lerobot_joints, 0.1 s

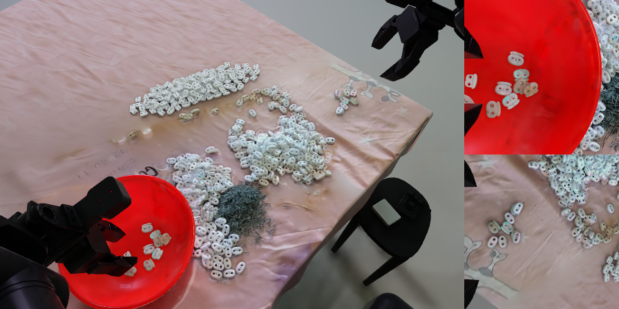R joints -17 -56 6 -117 15 75 84, 449 -394 116, 31 27 -91, 67 -74 1, 94. L joints -97 31 -139 -41 52 -22 -67, 564 274 46, -8 -35 -93, -97 24 0, 51. Camera 265 279 722, 37 -38 -85, -73 -69 -1
{"right_j1.pos": -17.4, "right_j2.pos": -55.8, "right_j3.pos": 6.2, "right_j4.pos": -116.6, "right_j5.pos": 14.8, "right_j6.pos": 75.3, "right_j7.pos": 84.3, "right_grip.pos": 100, "left_j1.pos": -96.7, "left_j2.pos": 31.3, "left_j3.pos": -138.8, "left_j4.pos": -41.1, "left_j5.pos": 52.4, "left_j6.pos": -22.0, "left_j7.pos": -66.7, "left_grip.pos": 54}

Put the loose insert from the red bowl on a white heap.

{"right_j1.pos": -17.4, "right_j2.pos": -55.8, "right_j3.pos": 6.2, "right_j4.pos": -116.6, "right_j5.pos": 14.8, "right_j6.pos": 75.3, "right_j7.pos": 84.3, "right_grip.pos": 100, "left_j1.pos": -99.5, "left_j2.pos": 30.3, "left_j3.pos": -141.6, "left_j4.pos": -46.3, "left_j5.pos": 48.6, "left_j6.pos": -18.6, "left_j7.pos": -62.6, "left_grip.pos": 27}
